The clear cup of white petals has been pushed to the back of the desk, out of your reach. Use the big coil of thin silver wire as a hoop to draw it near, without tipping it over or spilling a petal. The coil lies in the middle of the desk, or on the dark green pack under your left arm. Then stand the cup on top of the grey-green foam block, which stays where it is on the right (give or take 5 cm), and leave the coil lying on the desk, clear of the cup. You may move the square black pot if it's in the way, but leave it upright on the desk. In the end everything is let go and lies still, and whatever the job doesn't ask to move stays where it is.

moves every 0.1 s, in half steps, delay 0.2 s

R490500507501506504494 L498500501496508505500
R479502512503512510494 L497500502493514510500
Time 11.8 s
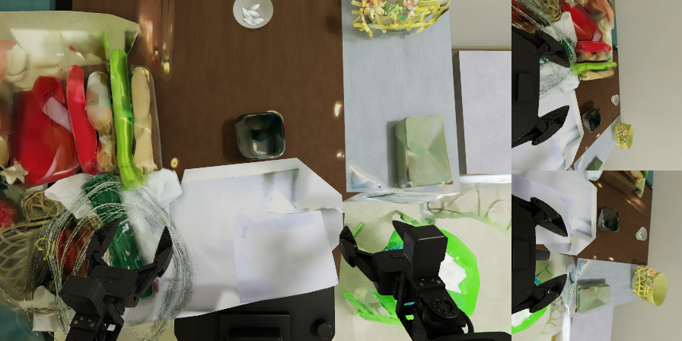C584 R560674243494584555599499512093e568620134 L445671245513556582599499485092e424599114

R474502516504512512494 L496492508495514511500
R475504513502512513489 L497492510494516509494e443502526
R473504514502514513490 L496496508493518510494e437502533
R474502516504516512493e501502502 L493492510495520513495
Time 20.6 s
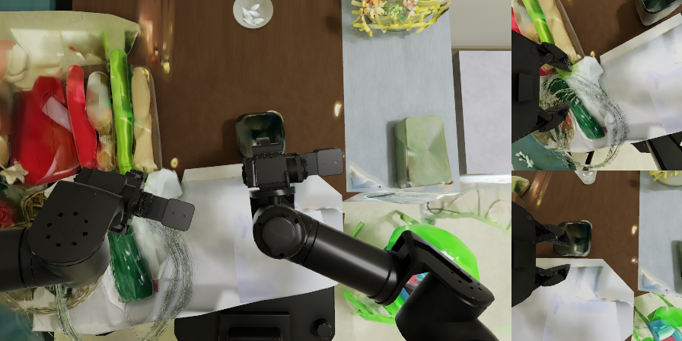C584 R506694277497598520511520403045e566624212 L434685251481598494472489405074e388581221

R500500507 L499510498
R496502505 L499510498
R498506501 L499510498
R497504500e503490515 L499510498500502500500
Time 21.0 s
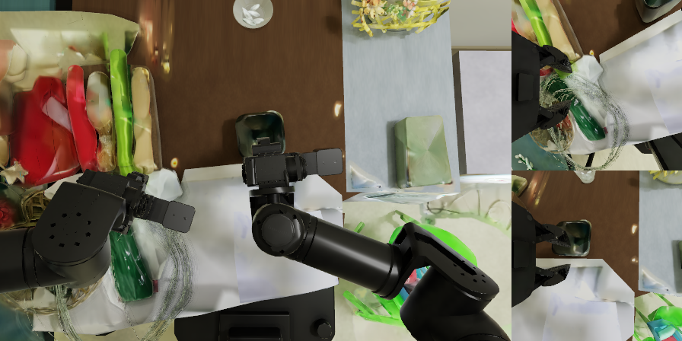C584 R506696278498598520510520403045e567622215 L434687250481598494471489405069e388581221

R497504500e506488518 L499510498
R499500506 L499512498
R498502504 L497512500501502502500
R498504501 L499510498
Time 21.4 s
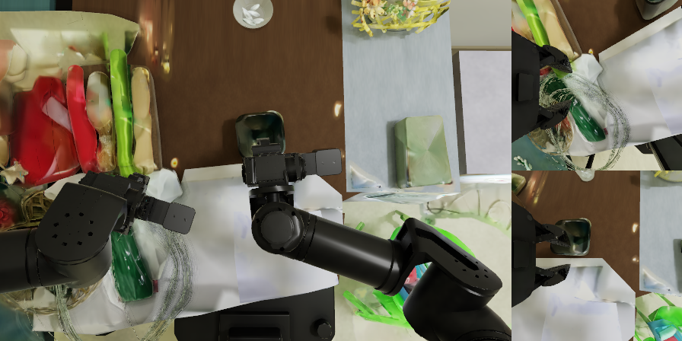C584 R506697278498598520510520402045e567621216 L434689250481598494471489405069e389582220

R498504501 L499510498
R497504500e501492512 L498510501
R497506500e502490513 L499510498500502500500
R498504504 L499510498
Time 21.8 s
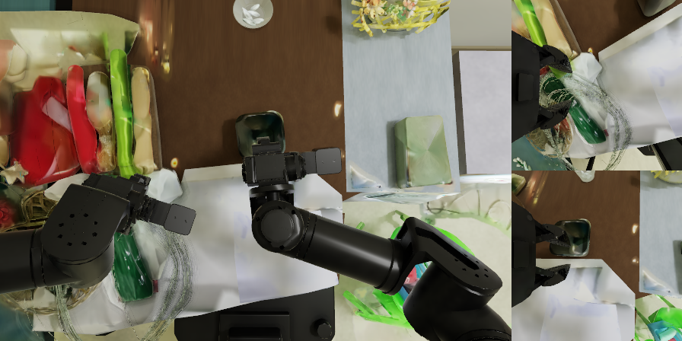C584 R506698278498598520510520403045e567620217 L433691250481598495470489405069e389583220

R498504504 L499510498
R498504501 L497506500
R496504501 L500506500
R496506501 L498508501
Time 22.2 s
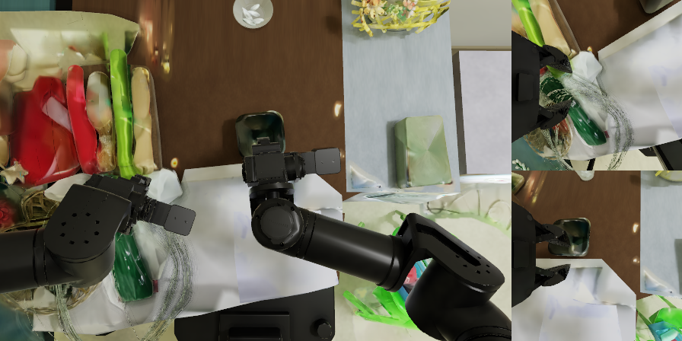C584 R506699278498598520510520403045e568619218 L433693250481598495469489405069e389584220

R497506500 L499510498
R497506500 L499510498
R497506500e500496507 L500510500
R497508500e500496507 L498510501
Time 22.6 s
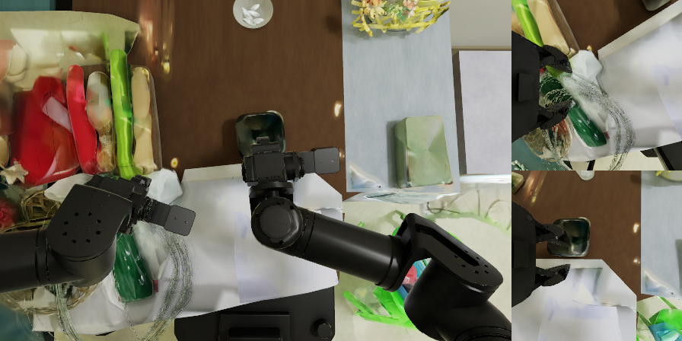C584 R506700279498598520510520403045e567619218 L433694250481598495469489405069e389585220

R500504503 L498508501
R500506503 L500508500
R498506501 L501508502
R498506501 L500510500
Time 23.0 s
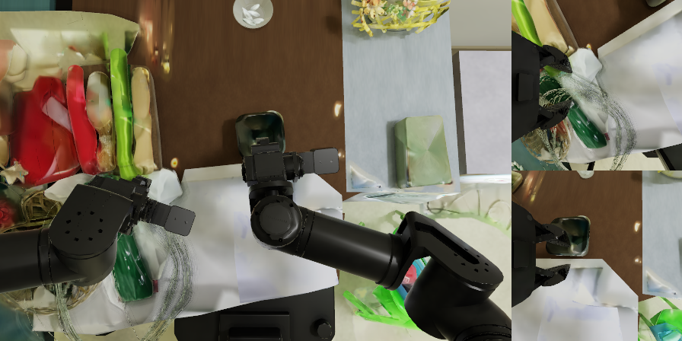C584 R506701279498598520510520403045e567619219 L432696249481598495469489406069e390585220

R496508501 L498510501
R497508500 L498510501
R496504498 L501504502
hold
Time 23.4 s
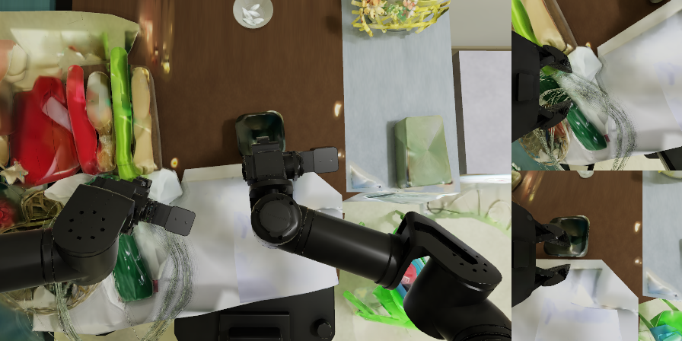C584 R506702279498598520510520403045e567619219 L432698249481598495469489406069e390586220

hold
hold
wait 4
R500500500500500500460 L500500500500502500460
R500500500500500500460 L500500500500502500460
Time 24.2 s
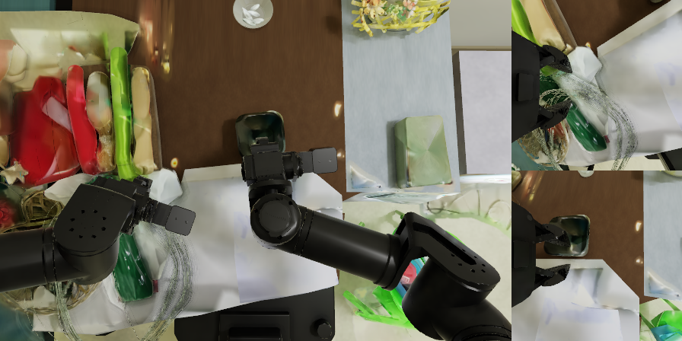C584 R506703279498598520510520403045e566619218 L432699249481598495469489406069e390587220

R500500500500500500465 L500500500498500501460
R500500500500500500484 L497500500498500501460
L498500501500500500461
L497500500500500500461
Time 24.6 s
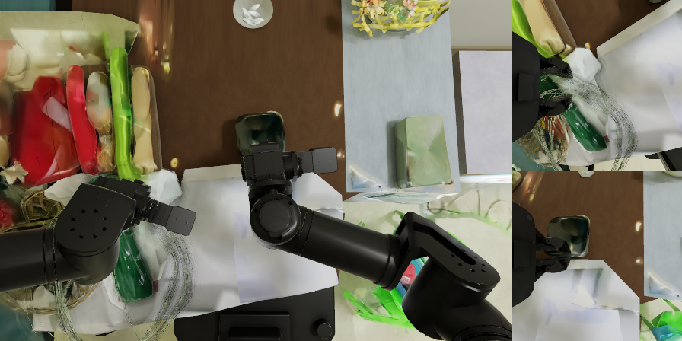C584 R506702279498598520510520403005e566619218 L432698250481598495469489406040e390587220

L497500500500500500461
R500490500 L497484500
R500478500 L498470501
R498476504 L501470502
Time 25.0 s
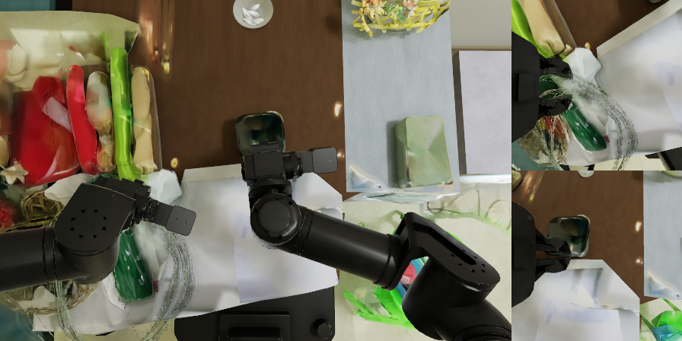C584 R506702279498598520510520403005e566619219 L432698249481598495469489406039e390586220

R498478514 L501478502
R499482513 L499484498
R500486510 L499484498
R498484511 L499486498
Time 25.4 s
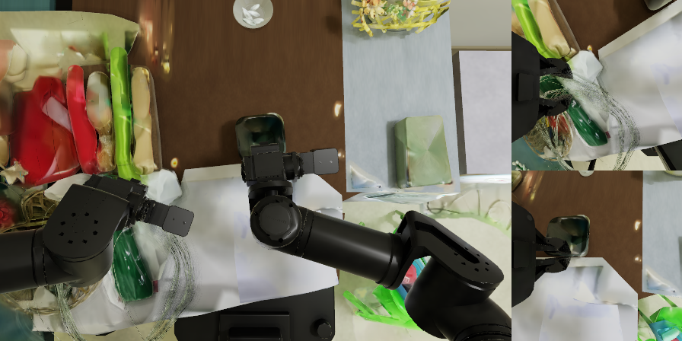C584 R506700278498598518510518402005e567619219 L432693250481598495468489406039e389584220

R497486512 L500488500
R498486514 L500488500
R498486511 L500488500
R498484511 L499490498
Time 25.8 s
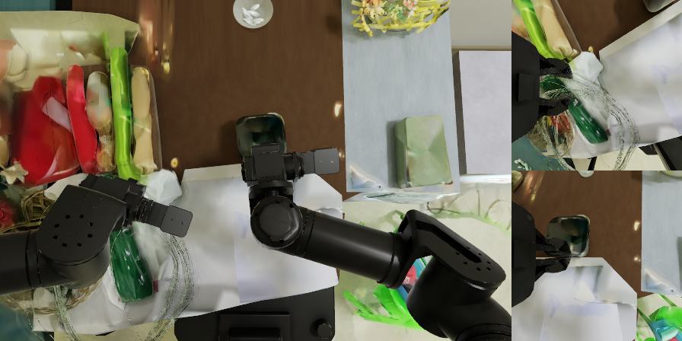C584 R506699278498598518510518402005e568618220 L432691250481598495468489406039e388583219

R498486511 L499492498
R499480513 L499484498
R498474511 L500474500
R497476512 L501482502
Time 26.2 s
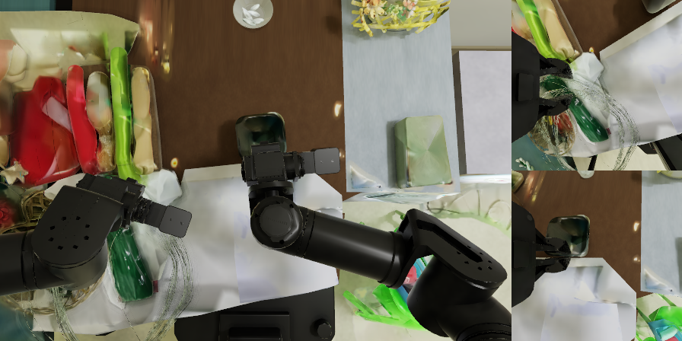C584 R506698277498598518510518402005e568618220 L432689250481598495468489406039e387582219

R497484512 L500494500
R498490511
R498492511
R498492511
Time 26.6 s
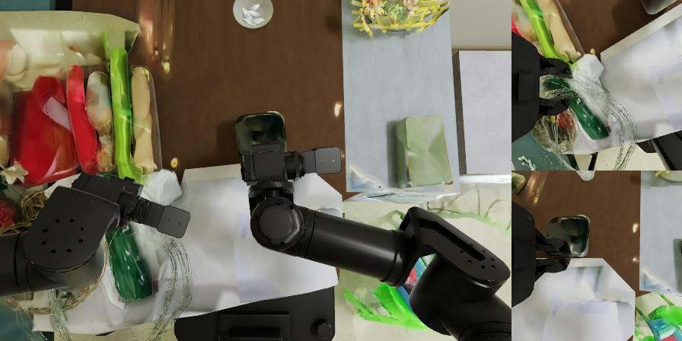C584 R506696278498598518510519402005e568617221 L432686250481598495468489406039e387580219

R499494508
R499494506
R500496503
hold
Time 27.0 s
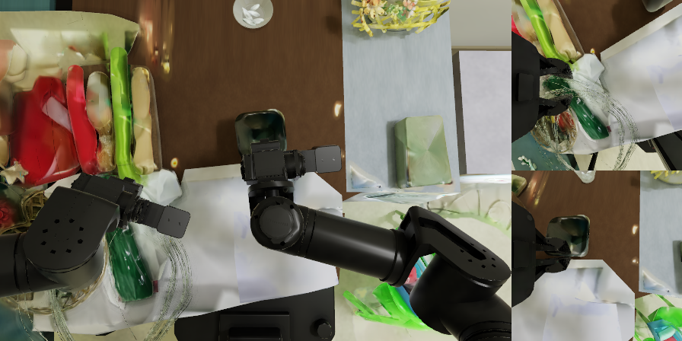C584 R506696279498598519510520402005e568617221 L432686250481598495468489406039e387580219

hold
hold
hold
hold
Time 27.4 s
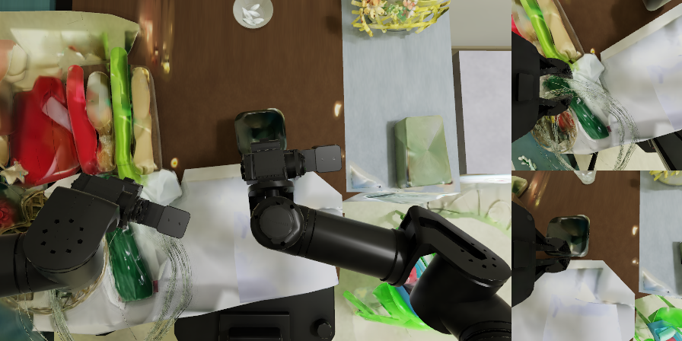C584 R506695279498598520510520403005e568617221 L432686250481598495468489406039e387580219

hold
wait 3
R508500504 L501488502496500498490
R516500508 L501476502494500495490
R521500512 L501466509495500494490
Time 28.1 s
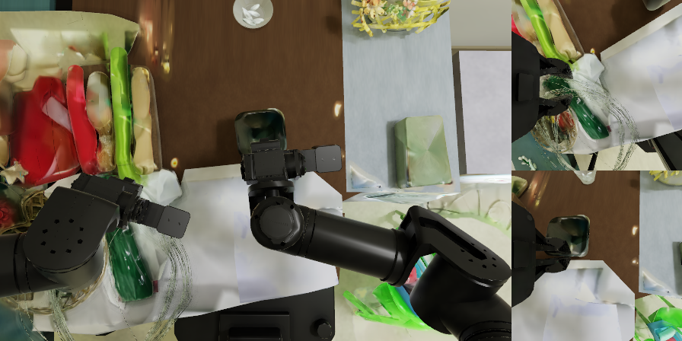C584 R506695279498598520510520403005e568617221 L432686250481598495469489406039e387580219

R511500509 L501478509
R509500509 L502480506498500497490
R511500509 L502474503494500495490
R518500512 L501466509494500495490
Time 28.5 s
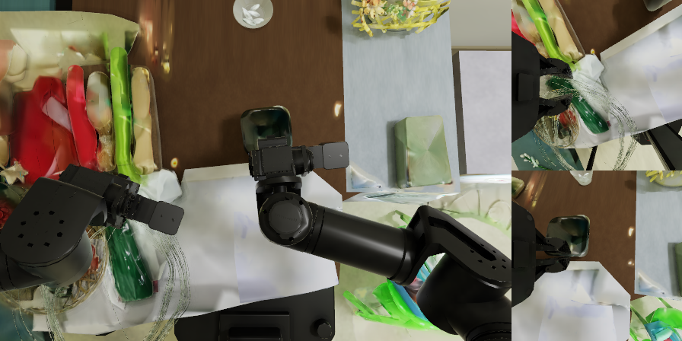C584 R509695281498598520510520403005e571617221 L432681249484598490468485406039e384577217

R518498512 L501466512495500494490
R515498511 L500468510494500495490
R511498509 L499476508495500496490
R515500511e514490510 L503480515497506495490
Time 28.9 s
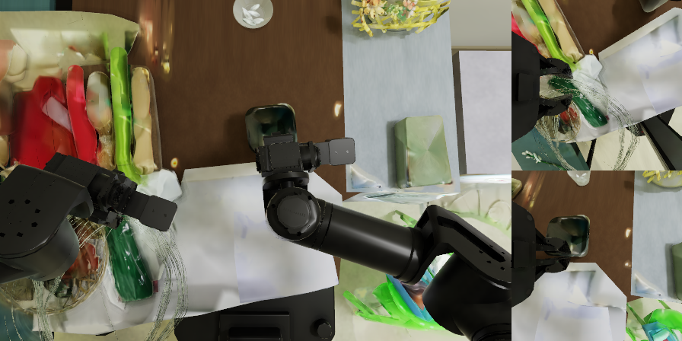C584 R512695282498598520510520403005e573616221 L432676249487598486467482407039e383574216

R521500512e519488509 L505478514497510495490
R527498517 L504476519497512495490
R526498516 L506476518495512496490
R518498512 L503482515498508497490
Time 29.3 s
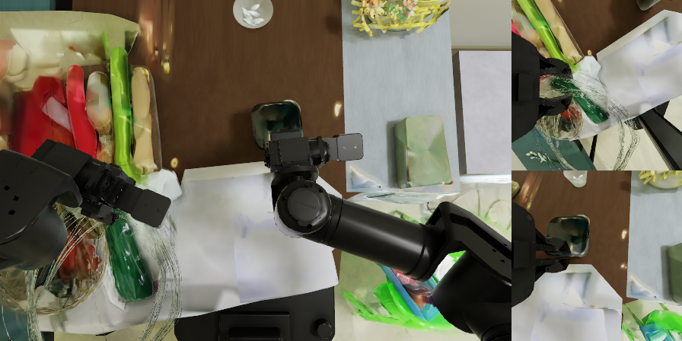C584 R516695284498598520510520403005e576615222 L433672251489598482461479410039e382572215

R519498513 L507490517500510497490
R519498513 L509496516500514500490
R527498517 L508498519501516502490
R528498519 L510498517500518500490
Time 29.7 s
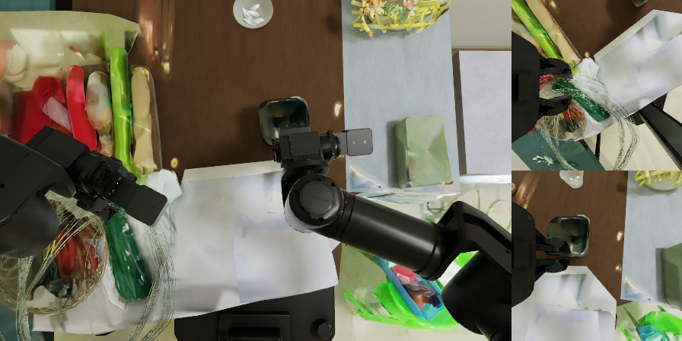C584 R520695286498598520511520403005e579614222 L434669253490598480454478414039e382571216

R523500515 L508498514500514500490
R523500515 L506500515500514500490
R526500516 L508500514500516500490
R530500518 L509500516500516500490
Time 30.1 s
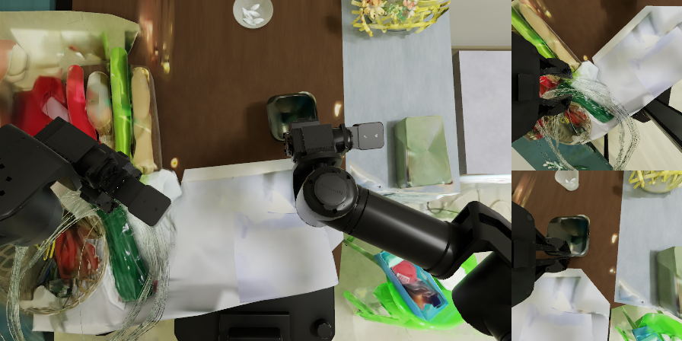C584 R525695289498598520511520403005e582613222 L435669256487598482444478420039e383570218

R530498518 L510500517500516500490
R525498514 L509500516500514500490
R524498517 L508500514500514500490
R526500516 L509500516500516500490
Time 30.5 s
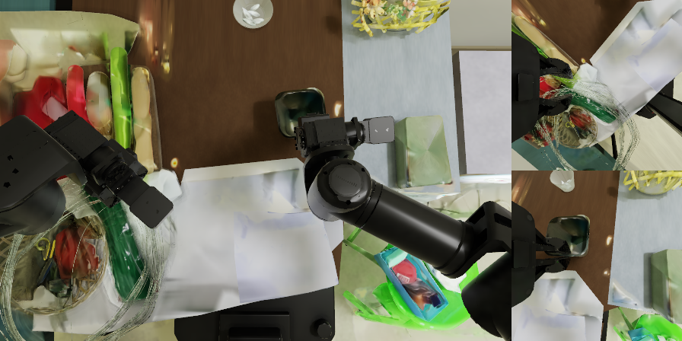C584 R530695292498598520511520403005e585611221 L437669259486597483436478427039e385570220

R530500518 L509500516501518502490
R530500518 L510498517501518502490
R523498515e505502494 L509500513500514500490
R523498515e505502494 L509500516502514499490
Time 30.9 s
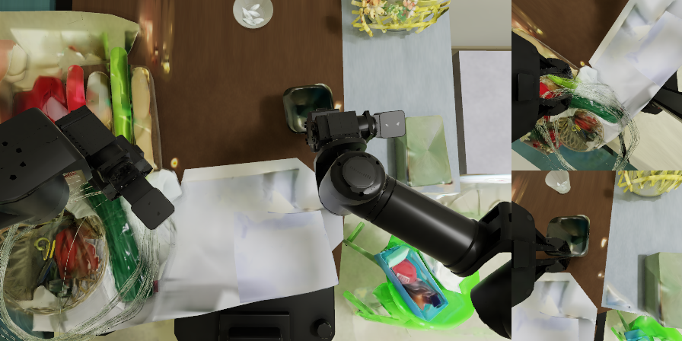C584 R535695295498598520511520403005e587610221 L439669261483597485428478434039e387570223

R527502513 L509500516502516499490
R530506511 L510498517500516500490
R532504514 L510500517500516500490
R527500513 L509500516501514502490
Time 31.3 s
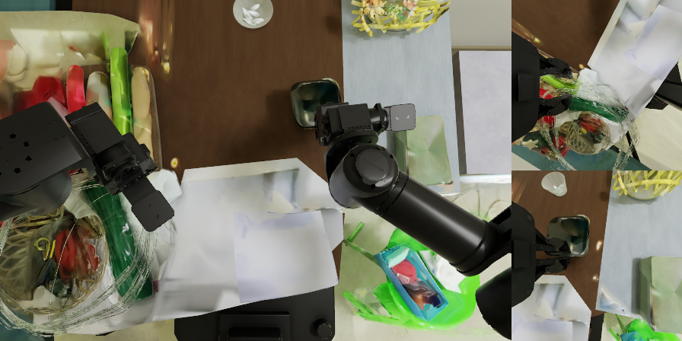C584 R539695298498598520511520403005e589610221 L440669263482598487421478443039e388570225

R525498514 L508500514500514500490
R526498519 L510500515500516500490
R530500518 L508500519502516499490
R532498517 L512500516502518499490
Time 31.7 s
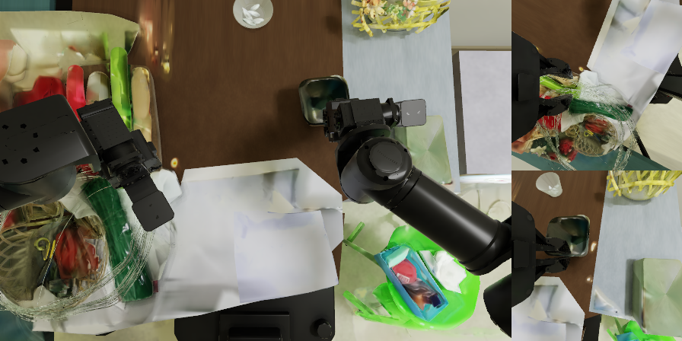C584 R544695300498598520511520403005e591609220 L442669266481597488416477451039e390570227

R526498516 L509498516501514502490
R524498517 L510498515500514500490
R526498516 L509498516500516500490
R530500518 L510500517502516499490
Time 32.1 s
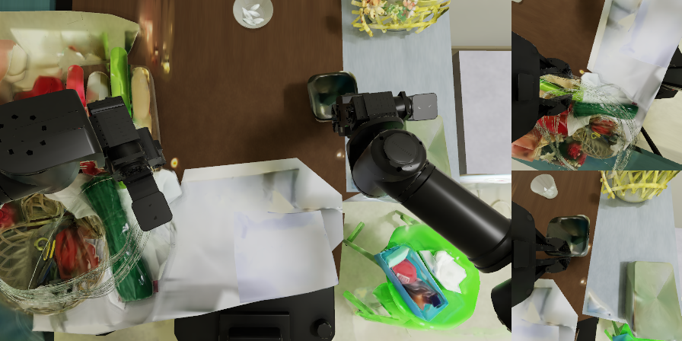C584 R549695302498598520511520403005e593608221 L443669268480597491411478460039e392569229

R530500518 L513500518502518499490
R526498516 L509500516500514500490
R526498516 L509500516501514502490
R527498517e500502497 L510500515503516500490
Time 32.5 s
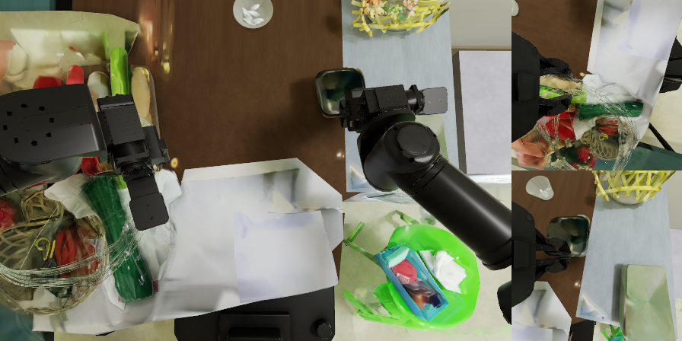C584 R554695305498598520511520403005e594606221 L445669271479598493407478472039e394569231

R530498518e500502497 L513500515502518499490
R529500513 L512498516500516500490
R523504508 L509498516500514500490
R527500513 L509498516500514500490
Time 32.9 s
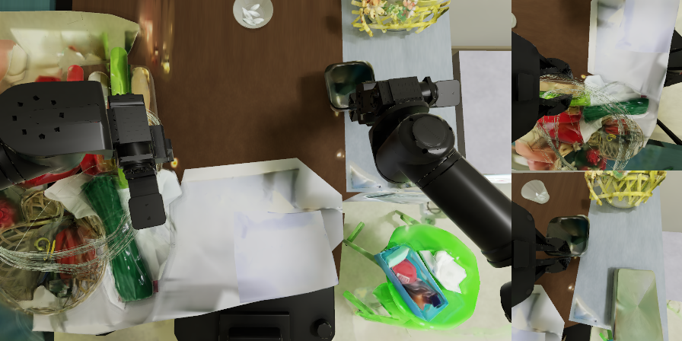C584 R559695309498598520511520403005e595606221 L447669273478598496404478482039e397569233

R527498517 L510500517500516500490
R530498518 L513500518502518499490
R530498518 L512500516503516500490
R526498516 L509498513501514502490
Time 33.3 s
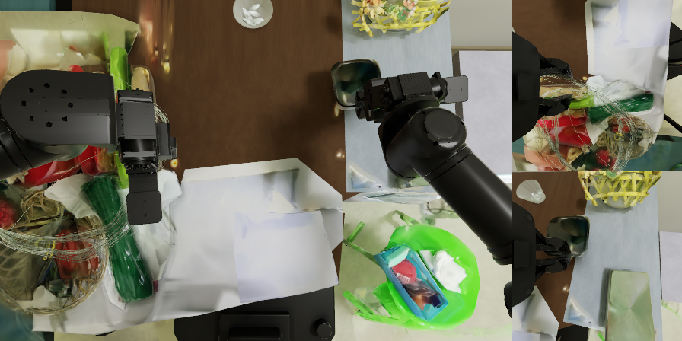C584 R563695310498598520511520403005e595605221 L449669275478598498403478493039e400568235

R526496516 L512498513500514500490
R526498516 L512498516502516499490
R530498518 L510500517502518499490
R530496518 L512500516500518500490
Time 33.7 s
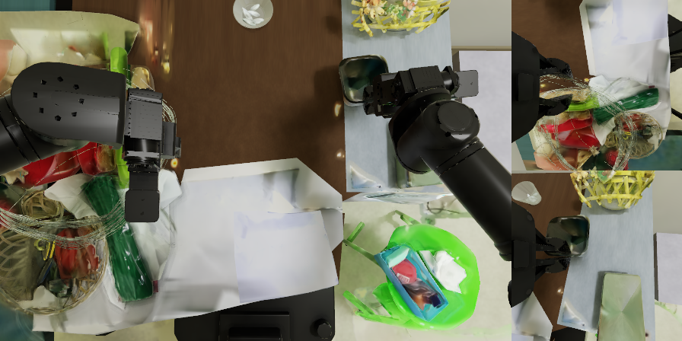C584 R568695313498598520511520403005e596604222 L451669277478598501403478503039e402568237

R525496514 L510498515500514500490
R526500516 L512498516500516500490e516506508
R526502516 L514498519501522502490e520506510
R529502516 L521498522502524499490
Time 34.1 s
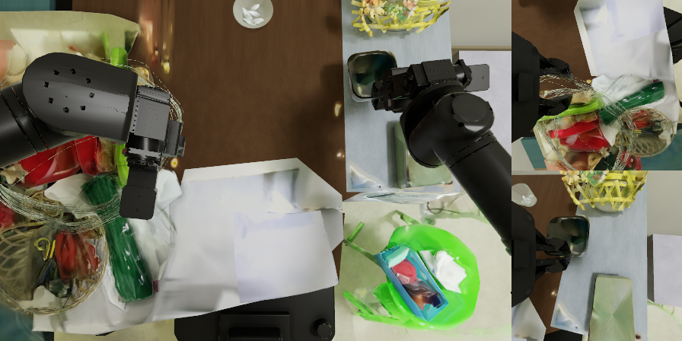C584 R573695316498598520511520403005e596602224 L452669280478598503404478515039e405567239

R517500513 L516498516502516499490
R513506511 L514498519502518499490
R511512509 L520498525500528500490
R510510507 L519496523500524500490
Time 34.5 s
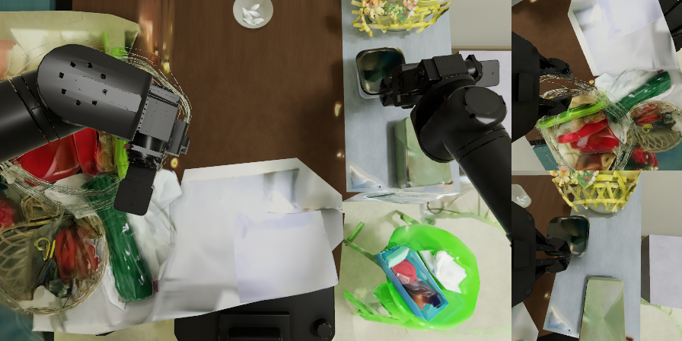C584 R578696318498598520511520403005e595601225 L455670282479598506407478528039e408568241

R508514504 L519496523502524499490
R502518503 L519498523502530499490
R500516500 L520494520503522500490
R503516500 L522494521502522499490
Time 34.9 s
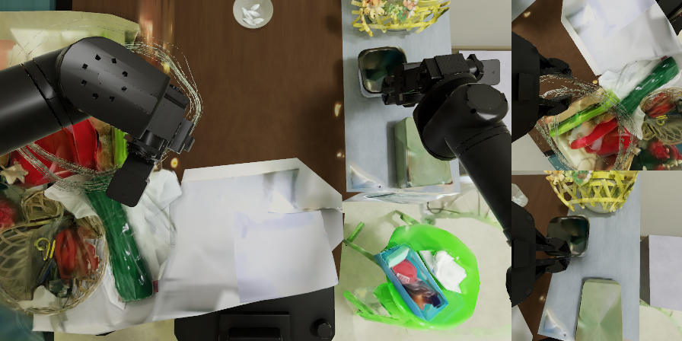C584 R580699320498598520511520403005e593601227 L458670286480598510414478546039e413567244

R500518503 L523498525500530500490
R498514501 L521496522500524500490
R499506498 L522494521502524499490
L521496522502530499490
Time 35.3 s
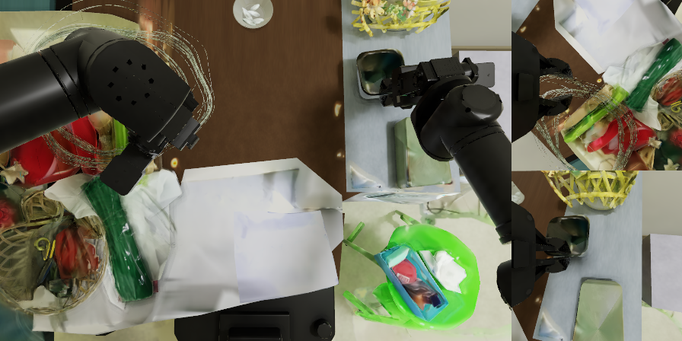C584 R580702320498598520511520403005e591602228 L461670289483598513423478561039e418566246

L521494519503524500490
R499502498498502501538 L524494517500524500490
R499502498498502501538 L524498520500530500490
R500502497500500500531 L521496519502522499490
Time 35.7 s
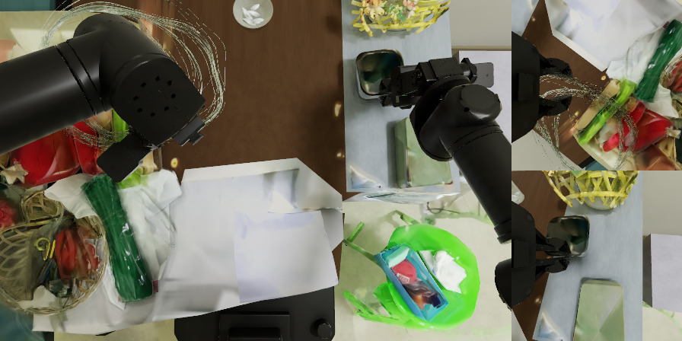C584 R580702320498598520511520403005e590602228 L464670293485597516434478571039e421566247

R501504494500500500513 L523496515500524500490
R501506494 L523498518500530500490
R500504497 L519496516503524500490
L518496514501524502490
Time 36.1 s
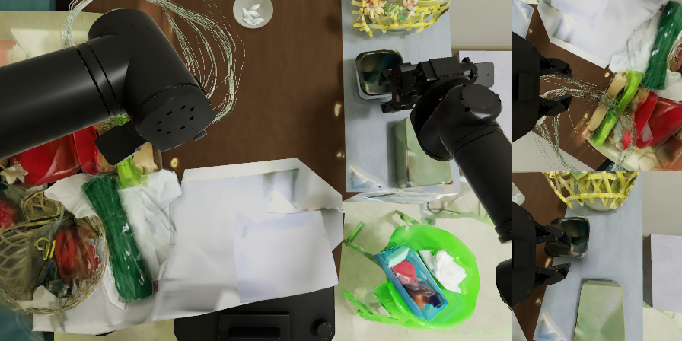C584 R580702320498598521510521403041e590602228 L468671296489598519450479584039e425564248

L520498518501530502490
L519496516501524502490
R499488496 L513498511500520500490
R498478494 L513498515500522500490
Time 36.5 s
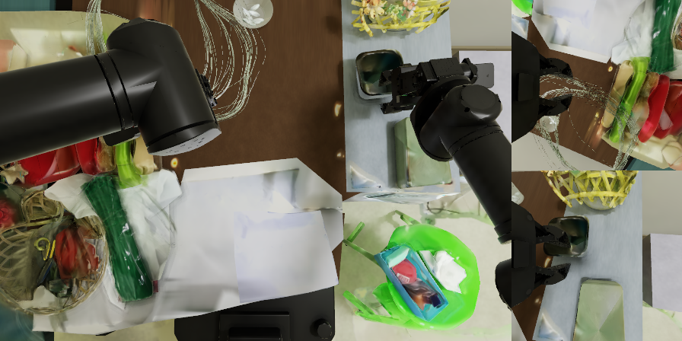C584 R580702320498598520510520403041e591602227 L472671299493598521466478591039e427561249

R504472495e518504484 L516498516501522502490
R502476496 L512498513501518502490
R500476493 L509500509501514502490
R499474491 L507500510501512502490
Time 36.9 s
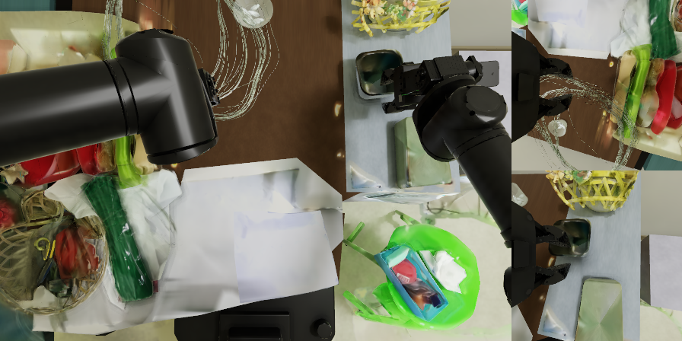C584 R580699319498598520511520403041e593602226 L474671301496598521478478595039e428559249

R497472492501498502500 L510500510500512500490
R496472491 L510498510502512499490
R497472490503498500500 L507498513503512500490
R496474491 L507500510501514502490
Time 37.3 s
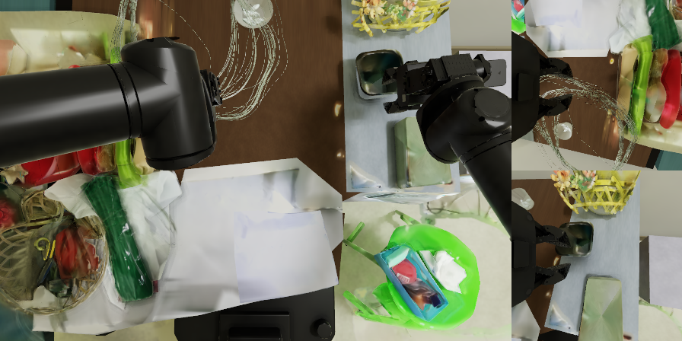C584 R579693317497598521511521403041e597602223 L476672302498598521488479597039e429558249

R499480491 L506500508501510502490
R493484490503496500500 L506500508501508502490e500508500
R485488486506494501500 L505504511500510500490e497510500
R480490482506494501500 L509506509499510498490
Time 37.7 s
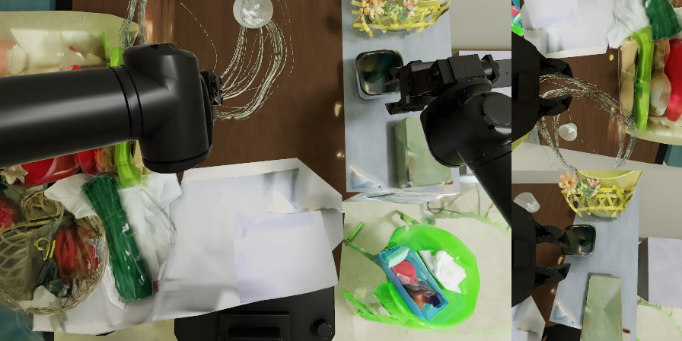C584 R578688316496598522512522403041e601601220 L477672304499598522496478597039e430557249

R480488482506494501500 L504506509500510500490
R481488484508492501500 L503508510501510502490
R483488483508492501500 L505506511503510500490
R482490481506494501500 L505506511503510500490
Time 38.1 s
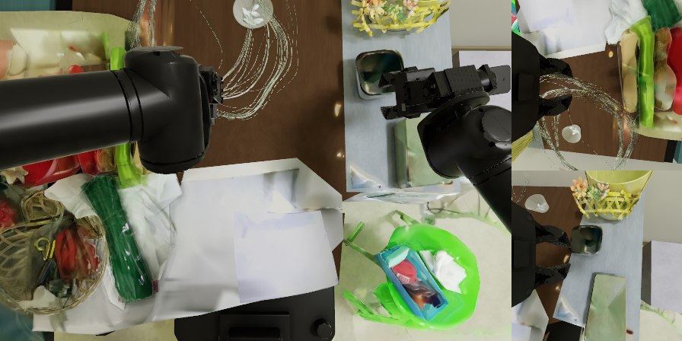C584 R573686313494596526516526405041e605602216 L479674305501598521503479598039e430559249

R485490486503496500500e506510481 L503506508500508500490
R483490487506494501500e506510481 L503510508500508500490
R480490485507494503500 L503514510501508502490
R479492481506492501500 L503518510501510502490
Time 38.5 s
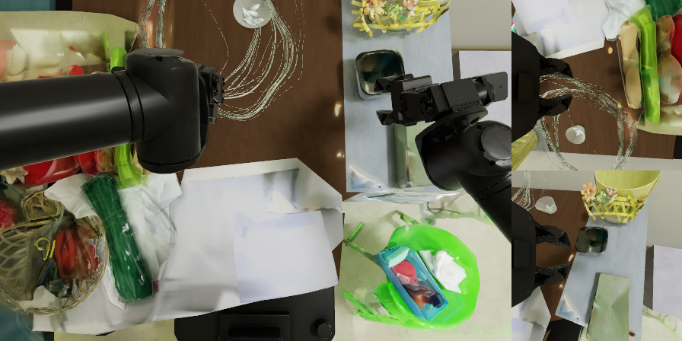C584 R570683310492595529520530407041e607602212 L480675306503598522509478597039e430559249

R481490484506492501500 L503518510500510500490e500522500
R481490484507494503500 L503518510500510500490e499522498
R480490482508494501500 L504516509500508500490
R480492482507492500500 L504514512500510500490
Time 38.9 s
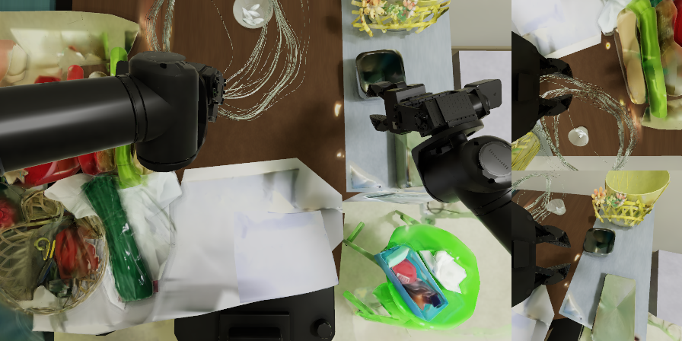C584 R565681306489594533525535409041e609603208 L480679308504597522517478596039e431562249

R481494484506494501500 L503514510501508502490
R484494484504494502500 L500516510501506502490
R484494484504494502500 L501516509500508500490
R485492486506494501500 L501516509500508500490
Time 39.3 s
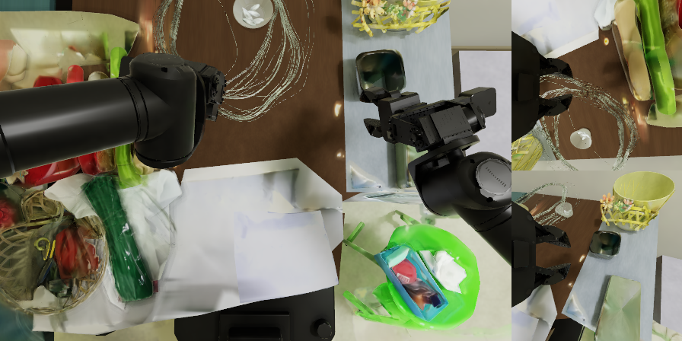C584 R561680304487592537528539412041e611603206 L480682309505598521521478595039e431564249

R486492488506494501500 L499514508501506502490
R489494488504496499500 L502512506501506502490e498522497
R490494490504496499500 L503510508e495522496
R487496489 L505510506499502498490
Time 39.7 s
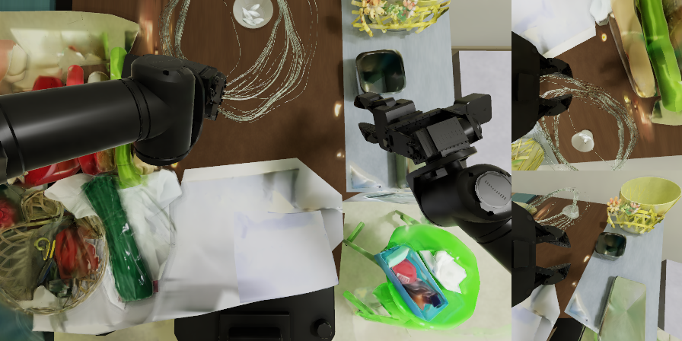C584 R557678301484591539531542415041e613602203 L480686310506597521527478594039e432567249

R490498490503496500500 L501506509502504499490
R491498491 L501504509
R494498492503498500500 L502506506500504500490
R494498492 L500506507
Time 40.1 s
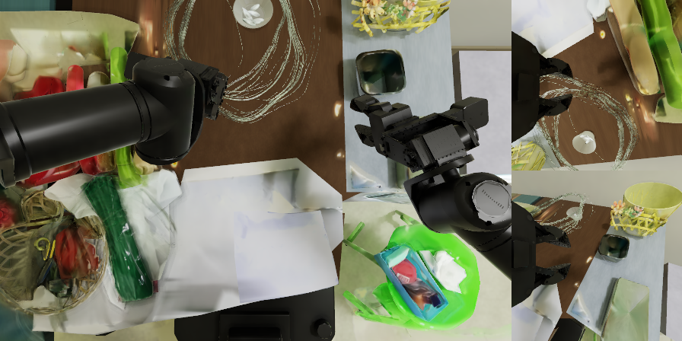C584 R555677299482589541533545417041e614602202 L481688311507597521530478593039e432570249

R498500494502498499500 L502504506
R497498495 L501504504500502500490
R495498494503496500500 L501504504500504500490
R493498493 L500506507
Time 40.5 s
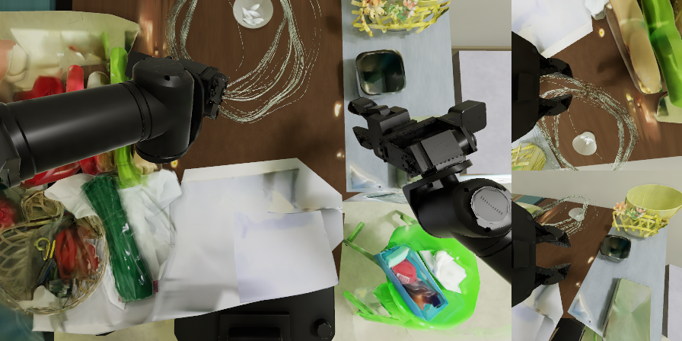C584 R554677298482589542534546418041e614602201 L481689311508598521531478592039e432571249

R495500494e499506491 L502506506501504502490e498516497
R494496495503498500500e499508491 L503506505e497518495
R493498493 L505506504500502497490
R493498493503498500500 L500504507
